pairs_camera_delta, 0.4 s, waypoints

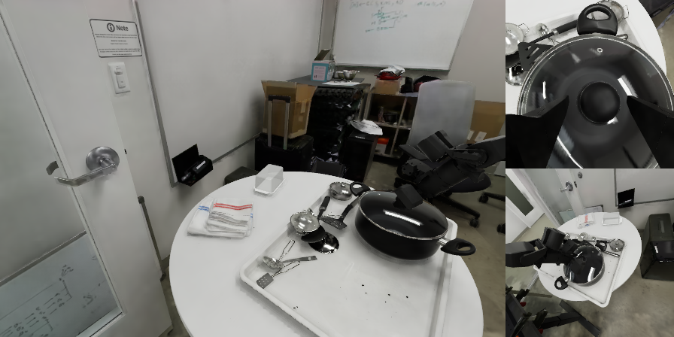R 464 99 747, -25 55 80, 87 -23 43, 72. Camera 588, 0 -88 -47

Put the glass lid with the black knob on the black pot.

position x=+4 y=-27 z=-24 rotation rx=-0.5 ry=+0.2 rz=-0.3 grip=-1
